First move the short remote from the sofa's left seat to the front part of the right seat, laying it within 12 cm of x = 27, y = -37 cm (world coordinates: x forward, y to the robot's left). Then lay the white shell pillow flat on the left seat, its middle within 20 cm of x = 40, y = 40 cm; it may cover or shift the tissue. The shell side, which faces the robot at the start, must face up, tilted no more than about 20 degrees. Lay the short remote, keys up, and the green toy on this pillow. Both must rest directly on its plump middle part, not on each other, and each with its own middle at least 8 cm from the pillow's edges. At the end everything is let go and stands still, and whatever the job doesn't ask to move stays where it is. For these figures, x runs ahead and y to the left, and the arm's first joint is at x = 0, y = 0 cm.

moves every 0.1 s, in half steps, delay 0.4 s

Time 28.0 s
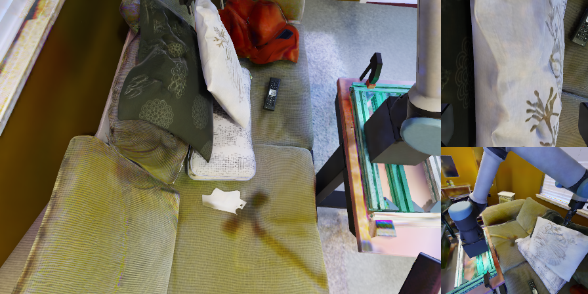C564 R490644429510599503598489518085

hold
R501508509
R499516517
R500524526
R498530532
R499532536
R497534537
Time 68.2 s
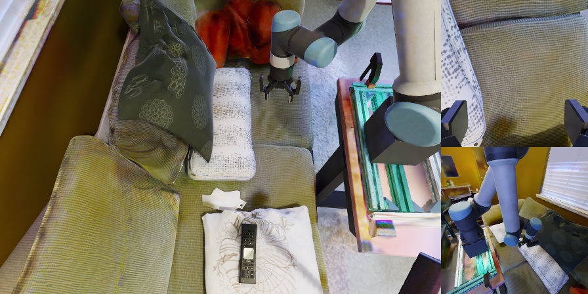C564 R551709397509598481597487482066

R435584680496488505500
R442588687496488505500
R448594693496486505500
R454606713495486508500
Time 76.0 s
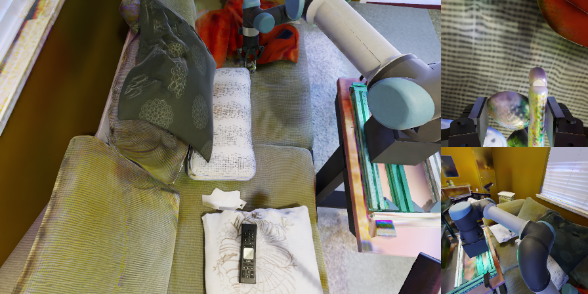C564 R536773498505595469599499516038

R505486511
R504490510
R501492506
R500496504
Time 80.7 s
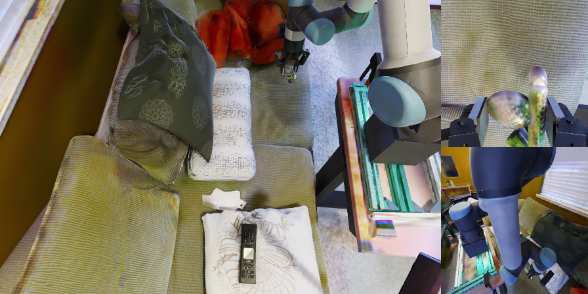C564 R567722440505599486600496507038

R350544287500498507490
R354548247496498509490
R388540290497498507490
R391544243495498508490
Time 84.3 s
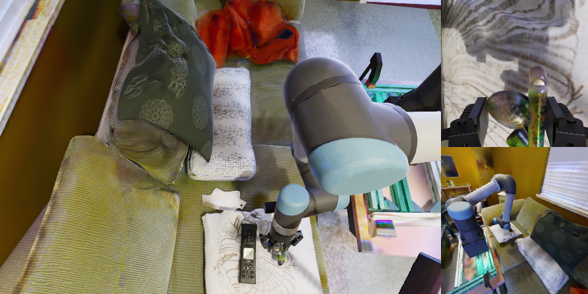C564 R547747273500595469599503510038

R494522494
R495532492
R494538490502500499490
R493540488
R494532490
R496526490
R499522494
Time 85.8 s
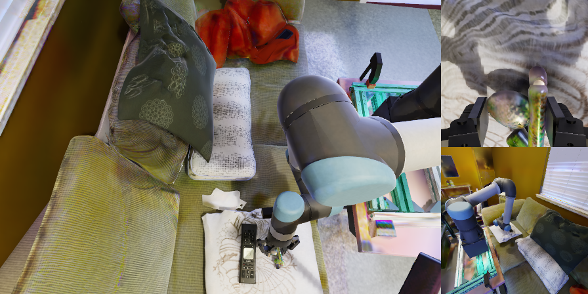C564 R547755271501595470599502510038

hold
hold
hold
hold
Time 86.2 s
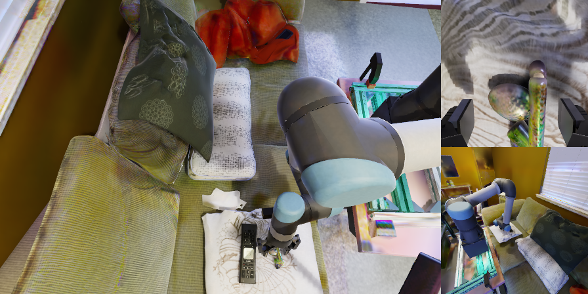C564 R547755271501596470599503510058

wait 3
R502488503500500500527
R501476506500500500527
R502464511500500500527
R499456513500500500527
R498452515500500500514
R497456514
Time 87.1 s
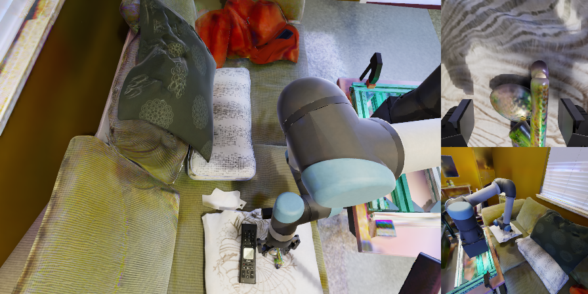C564 R546755271501596470599503510058

R497466511
R497476507
R498484504
R498490501
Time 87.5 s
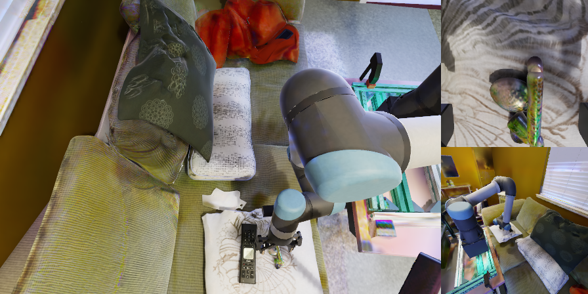C564 R547751272501596471599502510085

R498492501
R498494501
R498496501
hold
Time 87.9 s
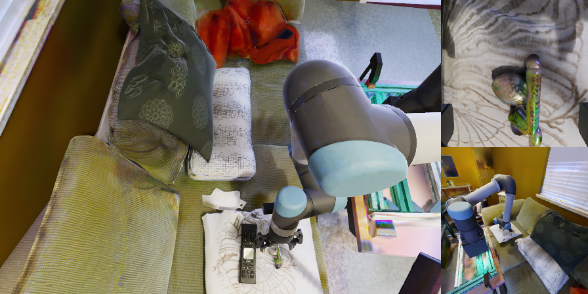C564 R547748273501596471599502510085

hold
hold
hold
R486466518499506498500
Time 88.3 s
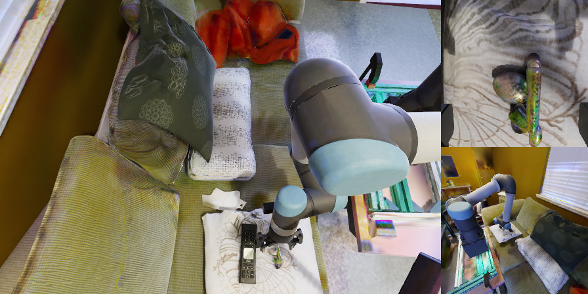C564 R547747273501596471599502510085

R461390562495520496500
R446320607490534495500
R449304619490536495500
R464344598491530496500
R482398565494520499500
R493444535497510499500
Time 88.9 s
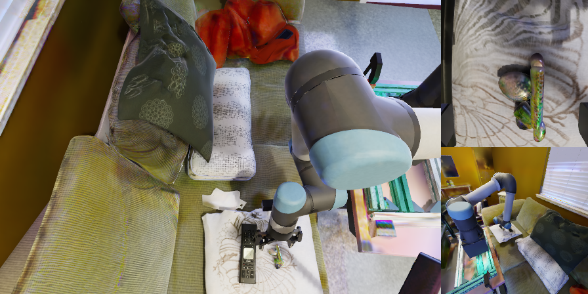C564 R544743276500595470600502507085

R499474517
R500488507
R499496503
hold
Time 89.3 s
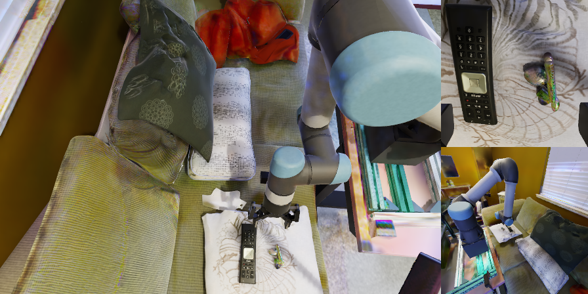C564 R539723287498594466600500494085

hold
hold
hold
hold
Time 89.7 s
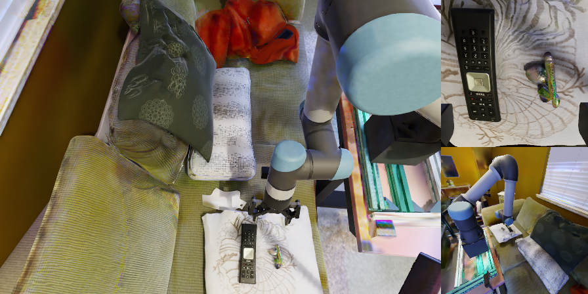C564 R539720289497594466600500493085

hold
hold
hold
hold
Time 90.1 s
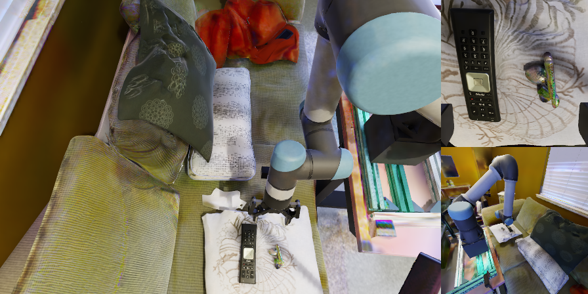C564 R539720289497594466600500493085

hold
hold
hold
hold
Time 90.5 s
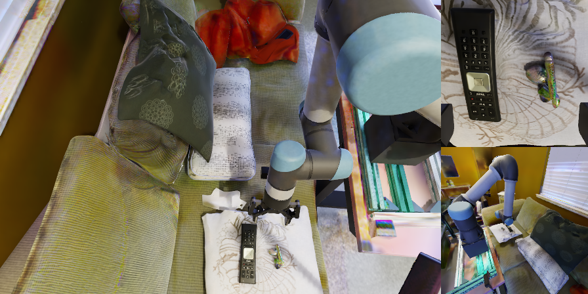C564 R539720289497594466600500493085

hold
hold
hold
hold
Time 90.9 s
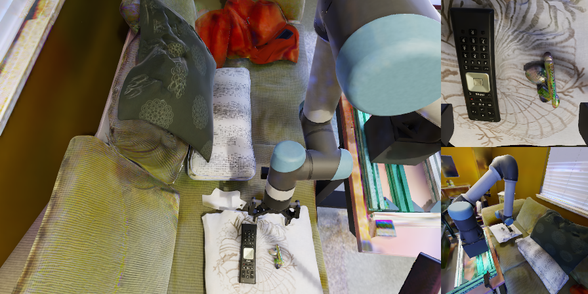C564 R539721289498594466600500493085

done
